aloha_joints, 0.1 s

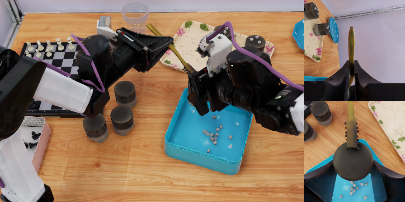R joints 44 76 39 11 4 2, 289 -41 135, 69 57 -44, 64 -77 1, 56. L joints -25 96 38 61 12 -81, 385 42 200, 79 -61 2, -12 -11 99, 7. Camera -245 9 765, 62 8 -78, 6 -100 -5
[-0.444, 1.684, 0.655, 1.059, 0.215, -1.412, 0.08, 0.771, 1.326, 0.678, 0.194, 0.070, 0.031, 0.65]

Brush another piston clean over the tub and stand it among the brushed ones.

[-0.504, 1.684, 0.656, 1.050, 0.212, -1.414, 0.00, 0.778, 1.325, 0.677, 0.198, 0.077, 0.034, 0.46]
